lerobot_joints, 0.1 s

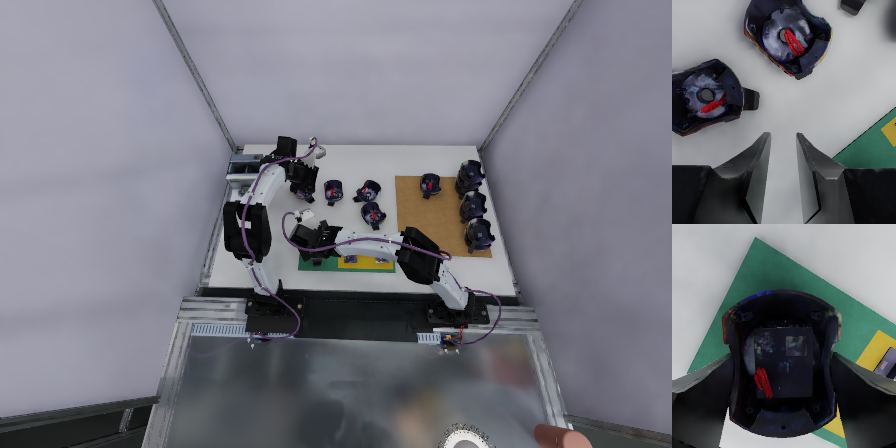R joints 72 130 105 -37 25 35, 208 176 58, 53 28 -80, 50 -86 4, 76. L joints -7 103 83 -39 25 23, 411 202 142, 41 -47 -78, -63 -76 12, 20. Camera -182 57 966, 47 5 -88, 4 -100 -3
{"right_j1.pos": 72.4, "right_j2.pos": 129.7, "right_j3.pos": 105.0, "right_j4.pos": -37.4, "right_j5.pos": 25.3, "right_j6.pos": 35.4, "right_grip.pos": 86, "left_j1.pos": -6.5, "left_j2.pos": 102.6, "left_j3.pos": 83.2, "left_j4.pos": -39.3, "left_j5.pos": 25.3, "left_j6.pos": 23.4, "left_grip.pos": 23}

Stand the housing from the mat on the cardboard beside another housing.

{"right_j1.pos": 70.1, "right_j2.pos": 121.3, "right_j3.pos": 104.0, "right_j4.pos": -42.8, "right_j5.pos": 25.5, "right_j6.pos": 34.7, "right_grip.pos": 73, "left_j1.pos": -6.5, "left_j2.pos": 102.6, "left_j3.pos": 83.2, "left_j4.pos": -39.3, "left_j5.pos": 25.3, "left_j6.pos": 23.4, "left_grip.pos": 23}
